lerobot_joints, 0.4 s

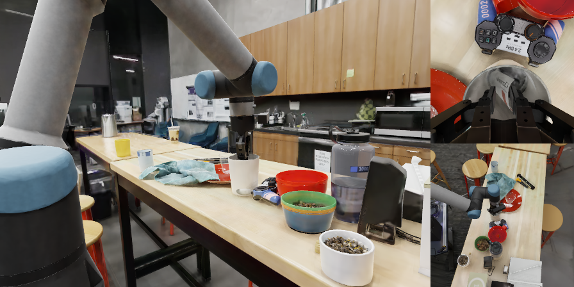R joints -191 -70 106 -128 -89 57, 585 32 97, 3 1 -100, -92 -39 -3, 22. Camera -105 -403 291, 77 61 -15, 62 -79 -5
{"j1.pos": -190.5, "j2.pos": -69.7, "j3.pos": 106.0, "j4.pos": -127.7, "j5.pos": -88.8, "j6.pos": 56.6, "grip.pos": 26}

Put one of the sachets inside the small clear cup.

{"j1.pos": -193.0, "j2.pos": -72.3, "j3.pos": 113.4, "j4.pos": -141.7, "j5.pos": -82.3, "j6.pos": 54.9, "grip.pos": 26}
